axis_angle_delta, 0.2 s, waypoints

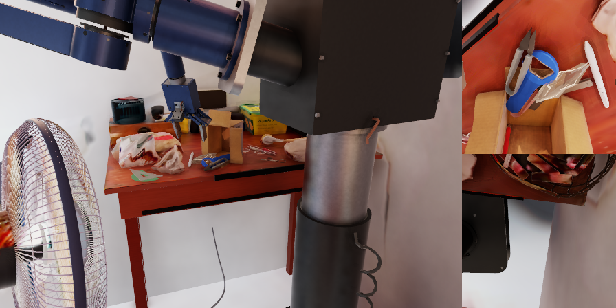R 333 -426 259, 2 1 -100, 0 -100 -1, 75. L 337 203 132, 24 -24 -94, 72 70 0, 73. Camera -552 466 405, 86 -38 -33, -40 -92 0

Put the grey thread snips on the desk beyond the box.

right rotation: 0.34 -0.33 -0.88 0.1
left position: 0.9 -2.8 -1.7; rotation: 0.32 -0.54 -0.78 8.0; gripper: 4.9
